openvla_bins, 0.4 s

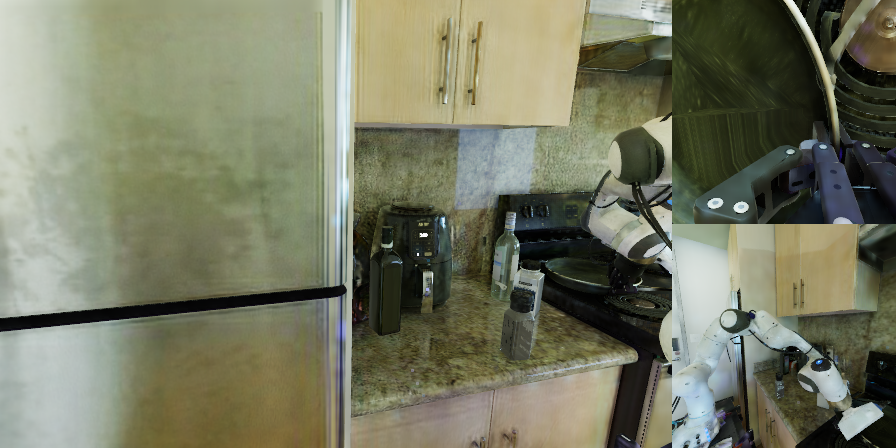R 861 212 1120, 8 75 65, -15 66 -74, 8. Camera 530, 0 -98 -22

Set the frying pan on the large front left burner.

127 110 124 128 128 128 0
